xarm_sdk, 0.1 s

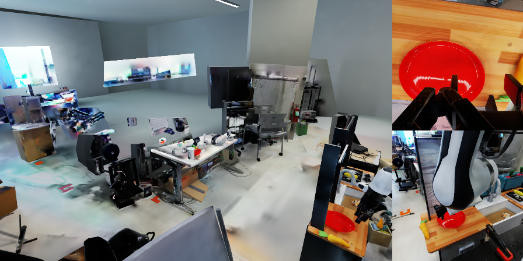R 534 227 124, 22 5 -97, -20 98 1, 60. Camera 553 1550 992, 65 -69 -33, -73 -69 0
arm.set_servo_cartesian([533.6, 226.8, 124.2, 179.5, 13.0, -168.9])
arm.set_gripper_position(585)

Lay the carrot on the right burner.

arm.set_servo_cartesian([555.7, 317.6, 90.2, 180.1, 14.1, -169.3])
